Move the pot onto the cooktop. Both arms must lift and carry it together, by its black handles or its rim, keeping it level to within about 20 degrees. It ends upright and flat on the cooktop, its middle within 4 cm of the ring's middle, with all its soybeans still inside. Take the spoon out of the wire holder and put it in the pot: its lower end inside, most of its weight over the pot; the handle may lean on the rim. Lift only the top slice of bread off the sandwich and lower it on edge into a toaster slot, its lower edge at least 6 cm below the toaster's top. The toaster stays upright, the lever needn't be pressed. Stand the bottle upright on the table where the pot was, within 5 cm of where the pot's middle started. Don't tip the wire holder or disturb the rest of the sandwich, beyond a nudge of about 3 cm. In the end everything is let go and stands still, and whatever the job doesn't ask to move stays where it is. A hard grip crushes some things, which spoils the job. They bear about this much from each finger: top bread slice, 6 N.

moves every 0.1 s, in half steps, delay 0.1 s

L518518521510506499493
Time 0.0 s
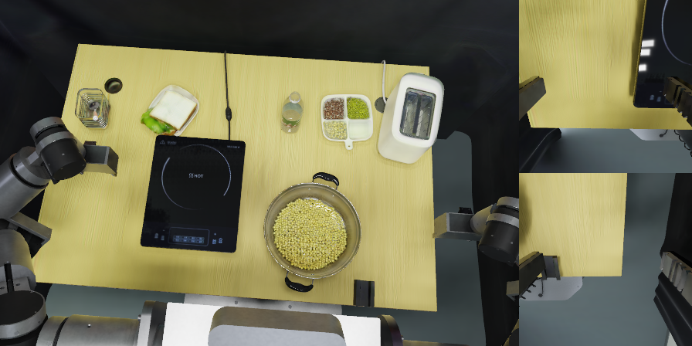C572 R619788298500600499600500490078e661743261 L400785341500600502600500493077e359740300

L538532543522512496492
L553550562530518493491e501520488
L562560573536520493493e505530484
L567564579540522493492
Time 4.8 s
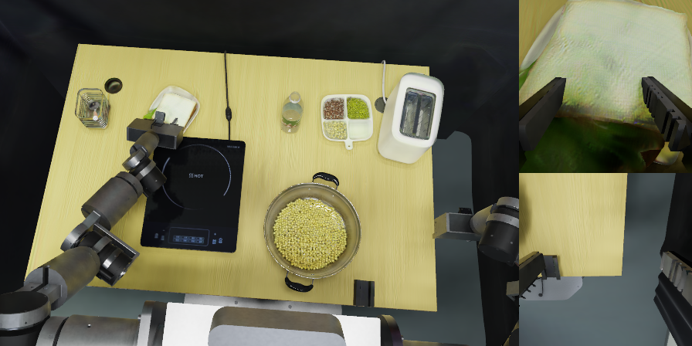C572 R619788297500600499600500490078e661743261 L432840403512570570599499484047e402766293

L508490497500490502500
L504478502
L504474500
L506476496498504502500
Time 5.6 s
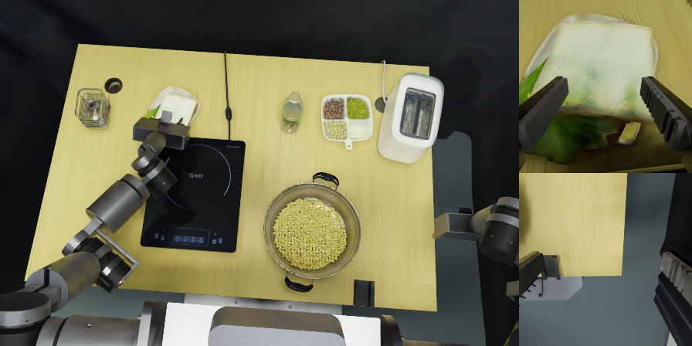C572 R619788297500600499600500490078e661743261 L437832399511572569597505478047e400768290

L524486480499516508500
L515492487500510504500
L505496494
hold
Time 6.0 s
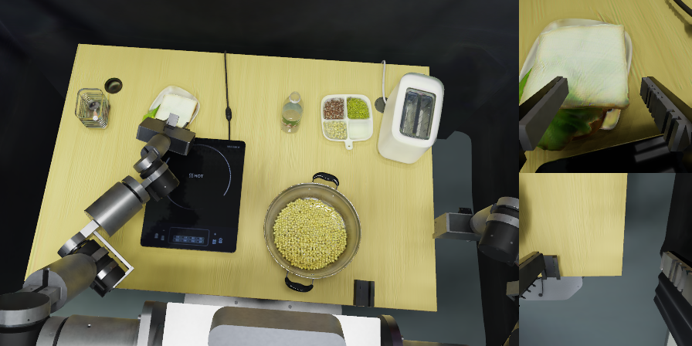C572 R619788297500600499600500490078e661743261 L442829395514573567594510468047e398769290

hold
hold
L503510508500498500500
L505518516502496500500
L510524521506494499500
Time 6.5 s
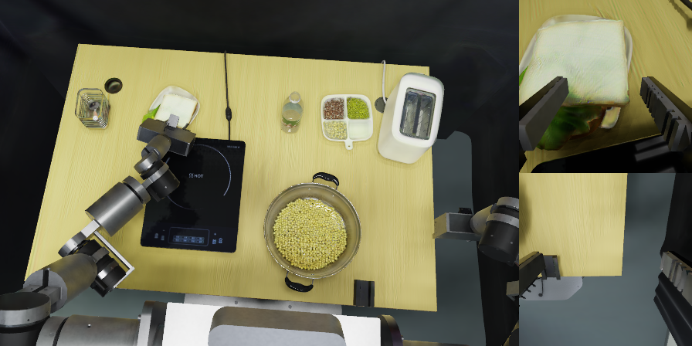C572 R619788297500600499600500490078e661743261 L442832396513573567595511470047e400768290

L508528525506494499500
L510528519504496500500
L507522515504498500500
L505514508
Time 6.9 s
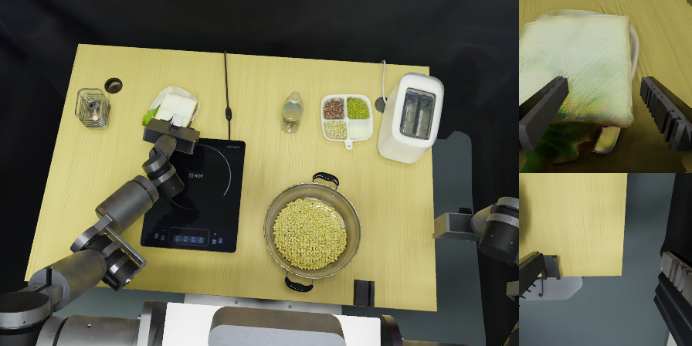C572 R619788297500600499600500490078e661743261 L443838400511570570596511474047e406767292

L502508504
L502504502
Le493496507
Le490498505
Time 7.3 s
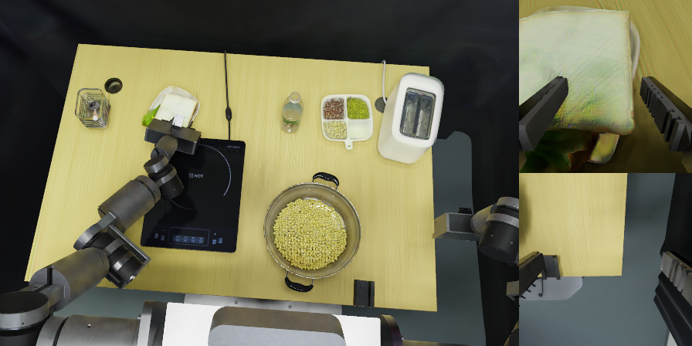C572 R619788297500600499600500490078e661743261 L444839400512570571596511474047e408766293

hold
hold
hold
L498502500
L498504500
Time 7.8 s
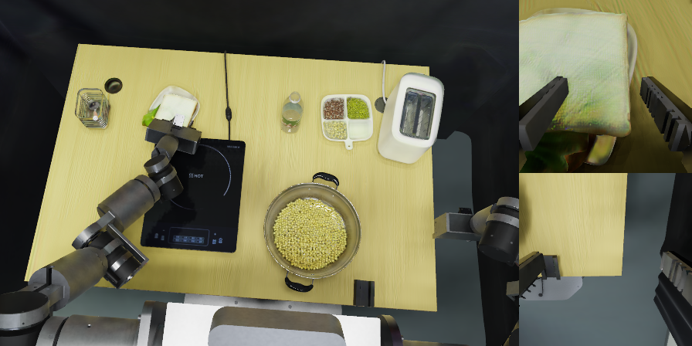C572 R619788297500600499600500490078e661743261 L444839400511570571596511473047e407765294

L500504500
L500506500
hold
L500502500
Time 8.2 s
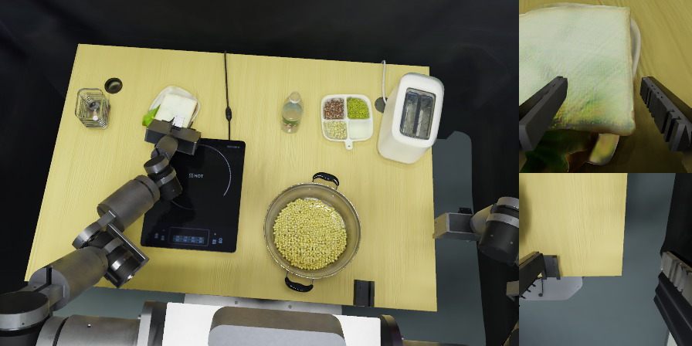C572 R619788297500600499600500490078e661743261 L443840400511570571596511474047e407765294

L500504500
L500506500
L500504500
L500504500e491494509
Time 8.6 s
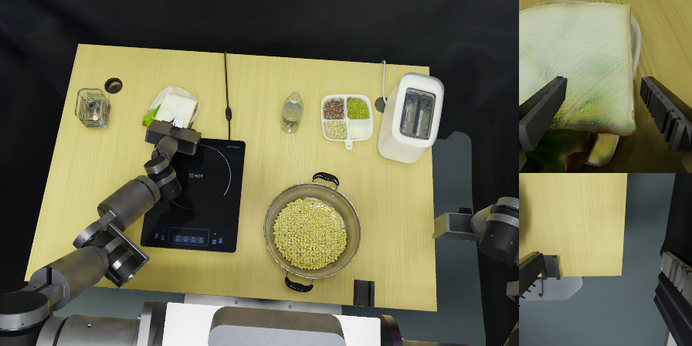C572 R619788297500600499600500490078e661743261 L443841400511570571596511474047e407765294

L500504500e491494509
L500500500
L500500500
hold
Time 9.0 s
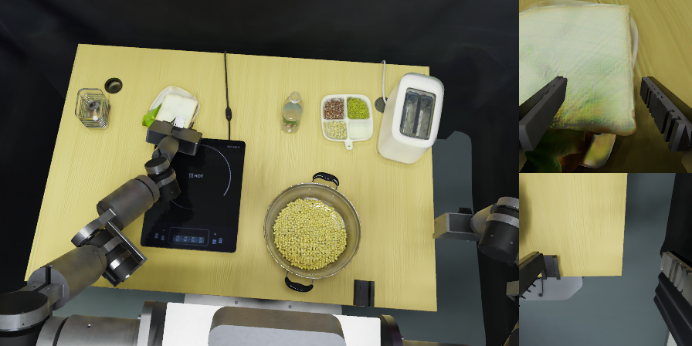C572 R619788297500600499600500490078e661743261 L444841400511570571596511474047e407764295

hold
L496498500
L490496501502498500500
L482500500500496500494
L480500500500498500494
L480500500500496500500
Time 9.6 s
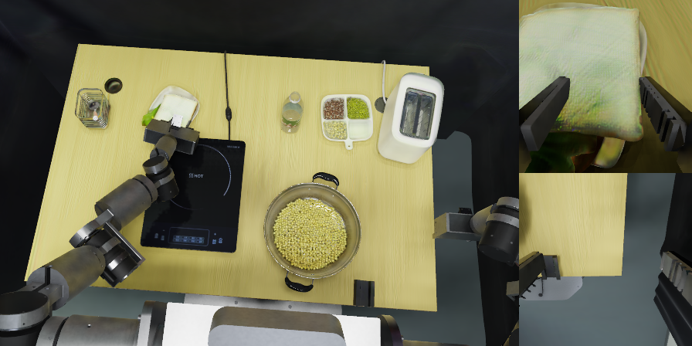C572 R619788297500600499600500490078e661743261 L441840401511569571596511475043e405765295

L480502498
L480500498500496500500
L480500500
L490502499
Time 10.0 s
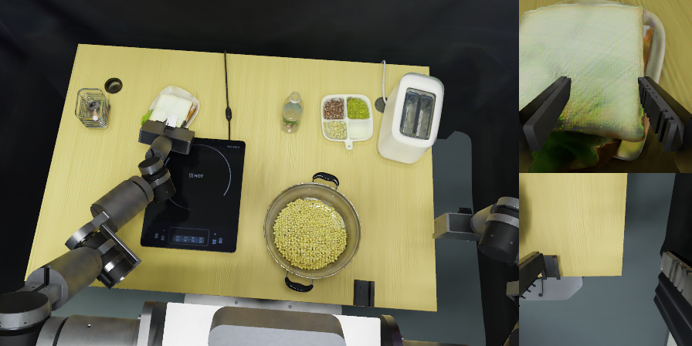C572 R619788297500600499600500490078e661743261 L437840401508569572597511477042e403766294

hold
hold
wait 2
L490500499500496500495
L480502500500494500495
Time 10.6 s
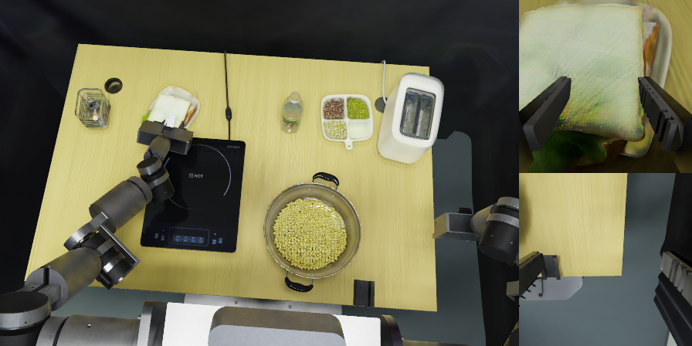C572 R619788297500600499600500490078e661743261 L436841401508569572597511479040e402766293

L474502498500494500500
L470500497
L470502497500494500500
L470502497500492500500
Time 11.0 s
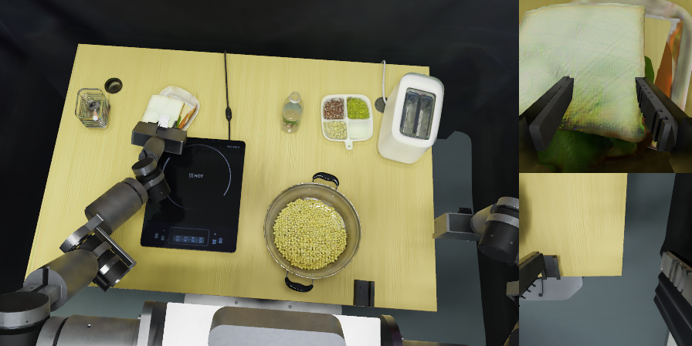C572 R619788297500600499600500490078e661743261 L429841400505569572598511483039e399767292

L484496499
L494494499
L498480494
L497468490500502500500
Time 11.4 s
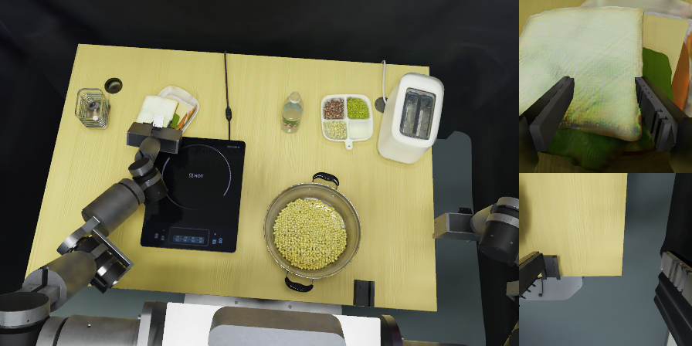C572 R619788297500600499600500490078e661743261 L427838400503569572598511485038e395768291

L487466487503518514500
L477468486507534530500
L463476485510550543500
L455482486513562553500
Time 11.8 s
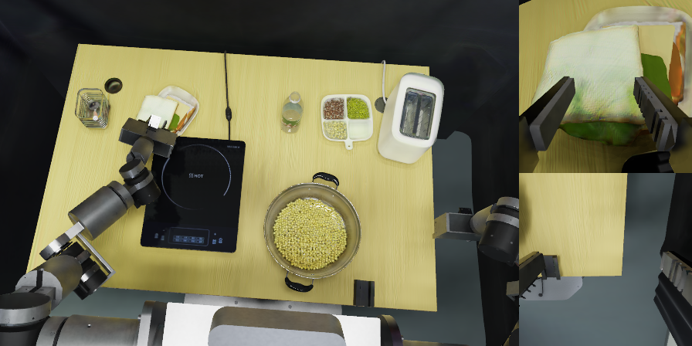C572 R619788297500600499600500490078e661743261 L424832398507567574590527467038e386767289

L449486486513564557500
L451486488513564557500
L453494492517560557500
L455504496521556556500
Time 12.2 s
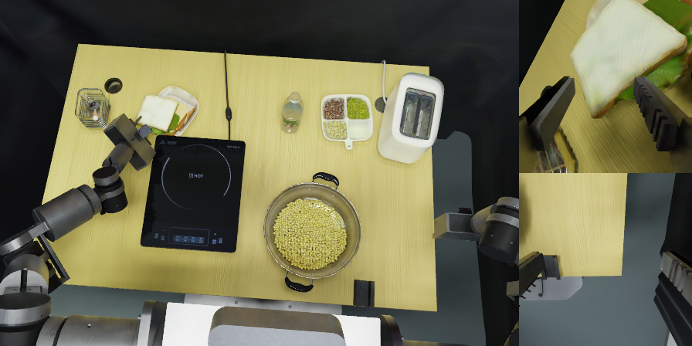C572 R619788297500600499600500490078e661743261 L415829394515564575547562438038e367761289

L462514497523552556500
L462524499523546554500e499528464
L478528500519530537500e526548454
L490532501516516519500
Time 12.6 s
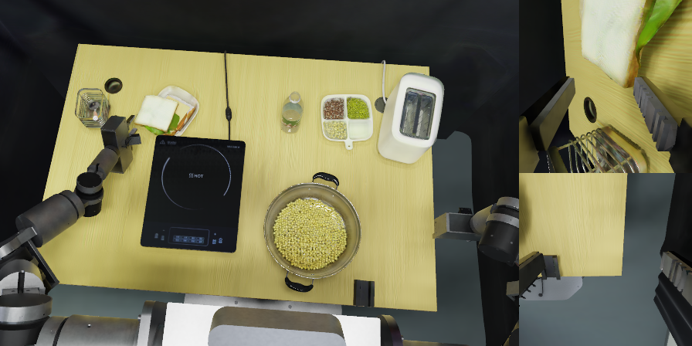C572 R619788297500600499600500490078e661743261 L407831395518557580495582442038e364761285

L498524502511508509500
L502520498
L504508500
Le515510493
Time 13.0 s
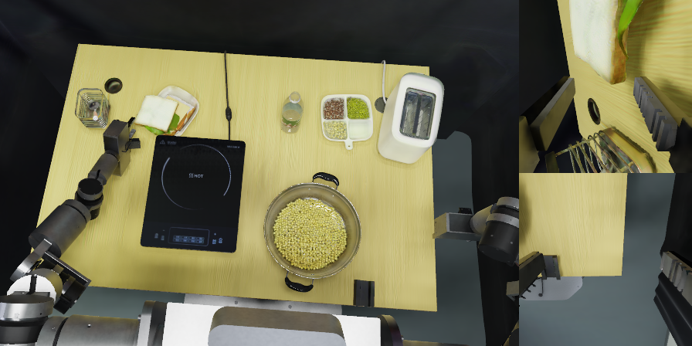C572 R619788297500600499600500490078e661743261 L406836396519553583488585448038e373770278

Le509508493
hold
hold
hold
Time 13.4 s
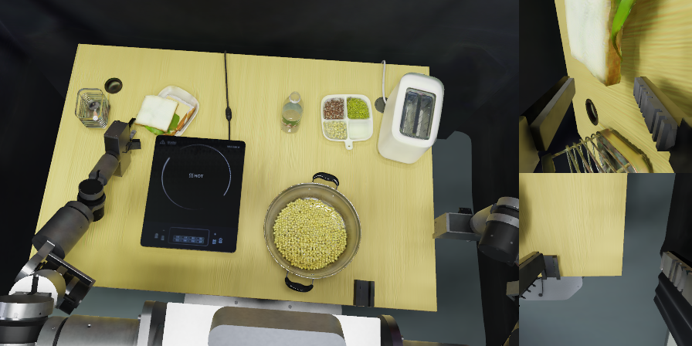C572 R619788297500600499600500490078e661743261 L406836395519554582488584448038e374771277

hold
hold
L501512514502504500500e566518498
L504526528502508500500e622516516
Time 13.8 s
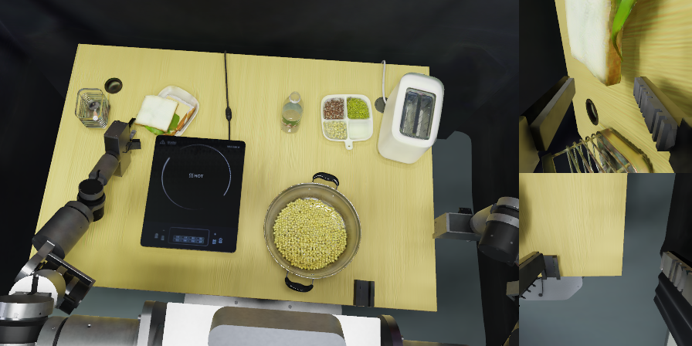C572 R619788297500600499600500490078e661743261 L405837396519553582485585449038e379771278

L518524527499504494500
L518512527
L510508525
L510508521
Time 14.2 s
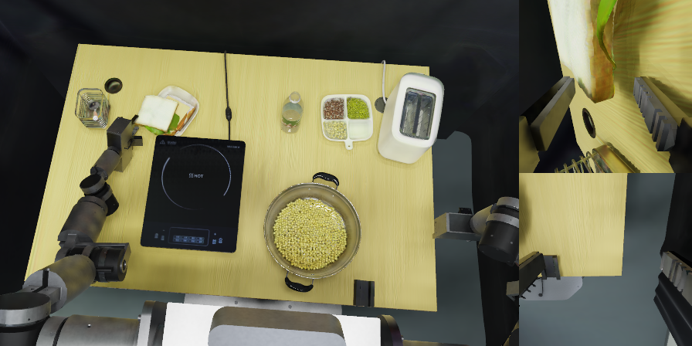C572 R619788297500600499600500490078e661743261 L407842401521553582484585449038e396770285

L508504519
L505500518
L503498512500498498483
L501496506500498498483
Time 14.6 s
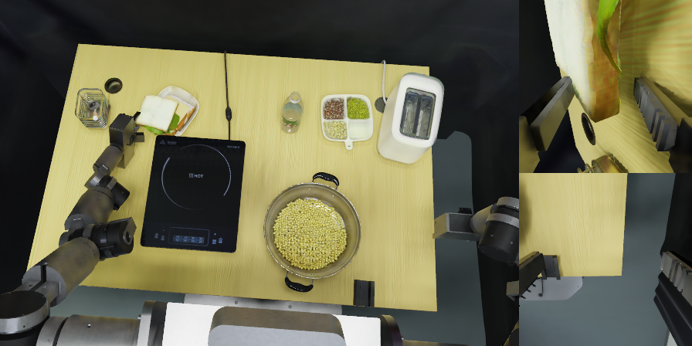C572 R619788297500600499600500490078e661743261 L408843404522553582486585449027e399765292

L500500500500500500494
hold
hold
hold
L500492500502500500500
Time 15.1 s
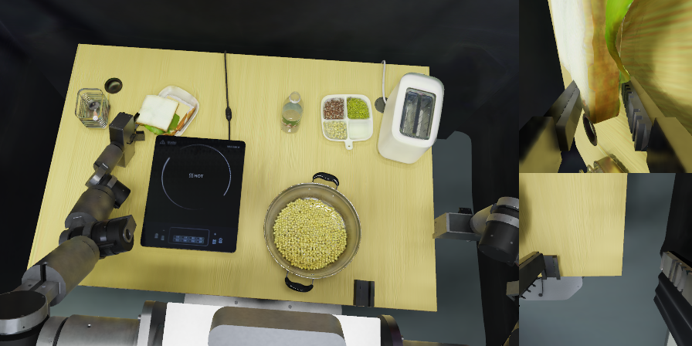C572 R619788297500600499600500490078e661743261 L408843405522553582486585449023e399765292

L500486500504500500500
L500484496504502500495
L500480498504502500495
L502482498506502501492
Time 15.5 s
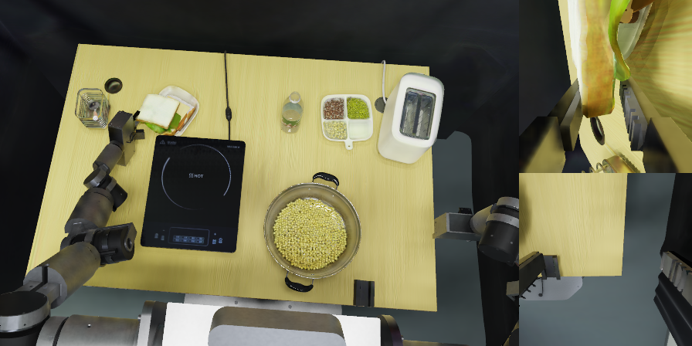C572 R619788297500600499600500490078e661743261 L408839405523550583487587452019e399768288

L502484498508500499493
L500482500510500497500
L500478502510500497500
L500482502504498498493
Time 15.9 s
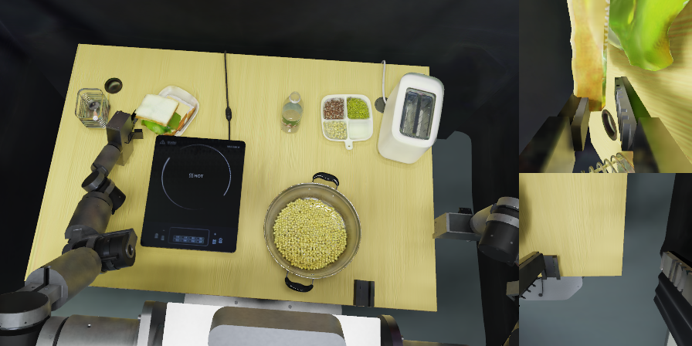C572 R619788297500600499600500490078e661743261 L408834405523544587487590458013e399770285

L502488498500500498493
L502482496
L498476494
L497468488
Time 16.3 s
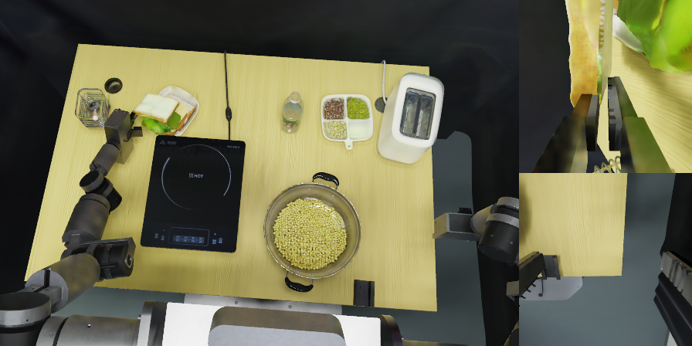C572 R619788297500600499600500490078e661743261 L409830405524544587490590458005e396772282

L495464484
L495472482499502506500
L495478484497502506500e375460513
L493490491499502506500
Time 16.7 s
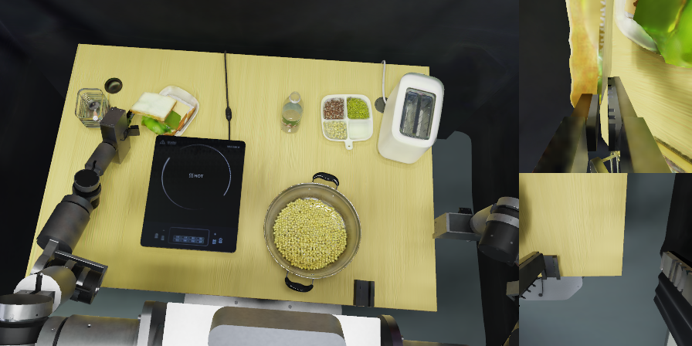C572 R619788297500600499600500490078e661743261 L408822402524545586488589457004e378772278

L494502495
hold
hold
hold
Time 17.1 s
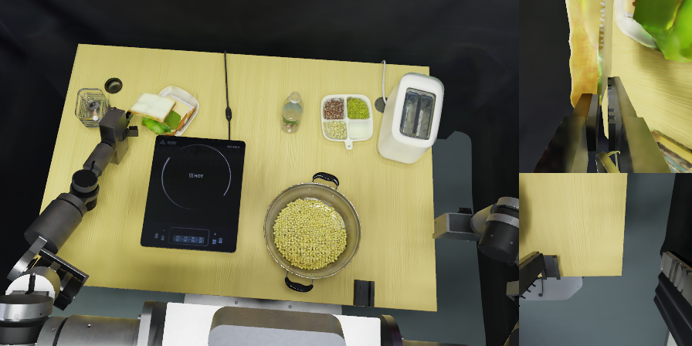C572 R619788297500600499600500490078e661743262 L408822401523545586487589456004e369768279

hold
R478496520506504501500 L505482490
R453492538512510505500 L510464477
R428488556517514507500e474488544 L515448465
R416486569521516506500e464486553 L523438460
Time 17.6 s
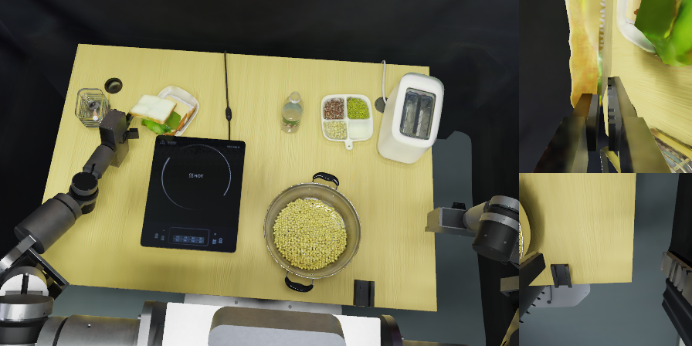C572 R611787304498600506598503483078e656743267 L411816397523546586488589456004e361762281

R410484578525516508495 L537434461500502500500
R404484578525516508495 L553434463500504500500
R402484578525516508495 L572438468500506500500
R402482580525518510500 L582440471500506500500e519506514
